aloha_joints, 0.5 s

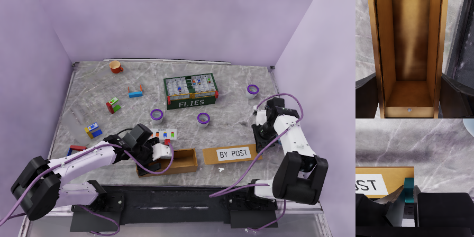R joints -13 77 53 -60 -2 -17, 196 -354 100, 10 0 -100, 9 -100 0, 14. L joints -45 70 36 -29 21 34, 149 98 70, 5 -56 -83, -100 -10 1, 77. Camera -164 16 965, 51 -3 -86, -1 -100 2
[-0.779, 1.224, 0.632, -0.503, 0.364, 0.594, 0.88, -0.221, 1.352, 0.924, -1.054, -0.027, -0.301, 0.16]

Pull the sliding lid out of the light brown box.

[-0.777, 1.220, 0.630, -0.498, 0.371, 0.592, 1.00, -0.186, 1.428, 0.905, -0.967, -0.021, -0.324, 0.00]
